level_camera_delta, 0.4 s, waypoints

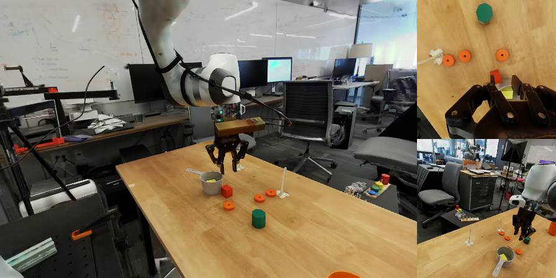R 49 303 607, 2 100 -1, -96 2 -27, 40. Camera 425, -2 31 95, 100 5 0

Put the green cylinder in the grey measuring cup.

R533493435500499502503
